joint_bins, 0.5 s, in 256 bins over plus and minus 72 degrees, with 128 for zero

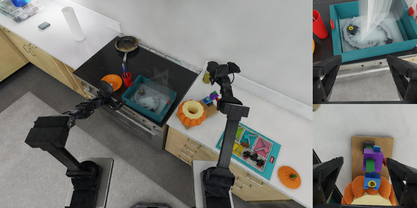R joints -8 49 -38 -10 70 52, 571 -396 194, 12 -20 -97, -83 -56 1, 74. L joints 2 6 40 -92 34 123, 427 208 250, 61 -51 -60, -64 -77 0, 78. Camera -99 -23 1082, 51 2 -86, 5 -100 1

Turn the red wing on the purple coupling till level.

128 126 136 126 121 134 245 128 128 128 128 128 128 255
